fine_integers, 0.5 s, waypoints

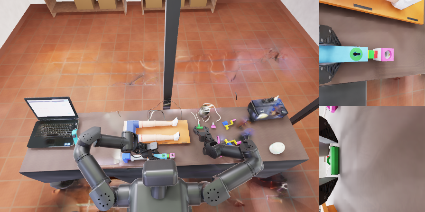R 525 -366 18, 81 -2 -59, 2 100 0, 68. L 294 -3 23, 0 -50 -86, -100 -1 1, 30. Camera -82 -1 1339, 53 -2 -84, -4 -100 0
52496,-36593,1759,223,21973,-117,6765,29424,-252,2274,19355,-19111,5137,2998

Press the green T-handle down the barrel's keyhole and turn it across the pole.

52648,-36584,1684,221,21976,-122,5392,29423,-245,2275,19357,-19113,5136,1866
